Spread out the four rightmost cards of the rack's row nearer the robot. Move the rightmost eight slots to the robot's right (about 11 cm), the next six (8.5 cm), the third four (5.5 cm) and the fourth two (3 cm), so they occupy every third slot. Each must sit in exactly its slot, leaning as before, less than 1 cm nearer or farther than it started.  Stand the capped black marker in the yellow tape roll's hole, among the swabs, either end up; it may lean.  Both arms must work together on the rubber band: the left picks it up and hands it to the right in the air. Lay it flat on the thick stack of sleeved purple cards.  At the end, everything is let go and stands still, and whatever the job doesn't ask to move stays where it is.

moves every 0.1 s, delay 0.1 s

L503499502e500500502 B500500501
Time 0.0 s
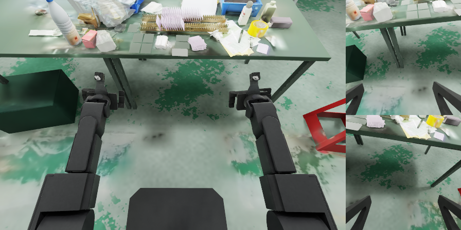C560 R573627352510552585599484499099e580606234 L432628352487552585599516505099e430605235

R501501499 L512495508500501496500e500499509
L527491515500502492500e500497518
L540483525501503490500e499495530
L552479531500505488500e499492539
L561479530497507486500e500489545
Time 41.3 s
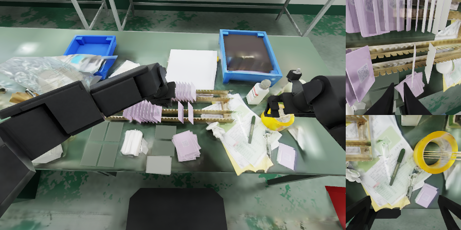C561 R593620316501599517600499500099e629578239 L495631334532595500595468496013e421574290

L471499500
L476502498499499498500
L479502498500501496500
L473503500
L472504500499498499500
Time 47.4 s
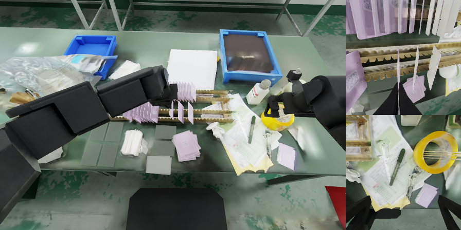C561 R593620316501599517600499500099e629578239 L499636334526596500596474498001e427575292

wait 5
L500501500500501501500
L499504500
L499505500
L499506500
L500506499
L500508497
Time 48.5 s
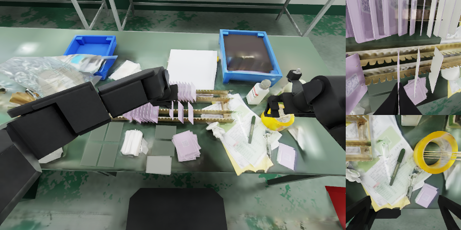C561 R593620316501599517600499500099e629578239 L499638334525597500597475497001e427576292

L501509497
L500509497
L500506498
L500503498
L500501499
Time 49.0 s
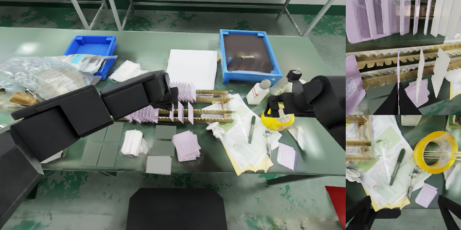C561 R593620316501599517600499500099e629578239 L499641333525597500597475497001e428577291

hold
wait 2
L500501499500500500514
L500501499500500500514
L500500499500500500511
hold
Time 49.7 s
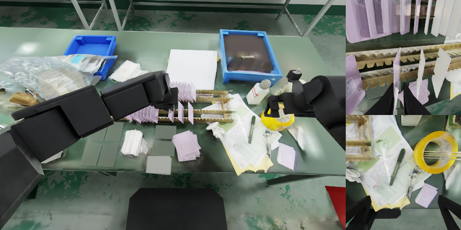C561 R593620316501599517600499500099e629578239 L499641333525597499597475497013e428577291

hold
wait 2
L496488501
L493476502
L482471505501501497500
L468470510503500496500
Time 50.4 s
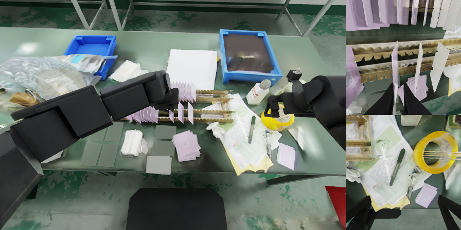C561 R593620316501599517600499500099e629578239 L499639331526597497597474497013e427577291

L469479513502498498500
L471484511502499496500
L472485508502500493500
L463488508502498494500
L471495505500497498500
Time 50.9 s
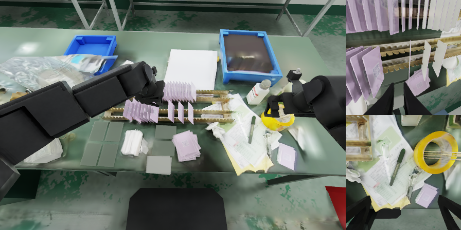C561 R593620316501599517600499500099e629578239 L484631335534594500594466496013e414573287

L482502499499499498500
L486503499499500496500
L480504501499498497500
L477504503500497499500
L485505504500497500500
